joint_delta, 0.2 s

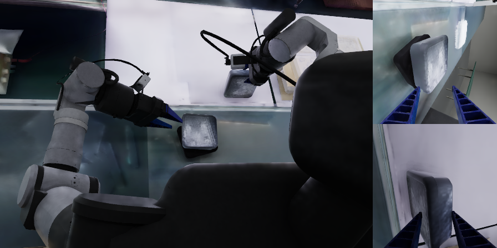R joints -69 -43 59 -66 -66 68 -142, 533 -196 98, 25 11 -96, 97 0 25, 45. L joints -28 27 -5 -73 89 90 90, 341 65 117, -8 -88 -47, -4 -47 88, 50. Camera -6 200 867, 41 -20 -89, -8 -98 18

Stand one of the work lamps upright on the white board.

R501499501497502500502478 L500500500500500500500499
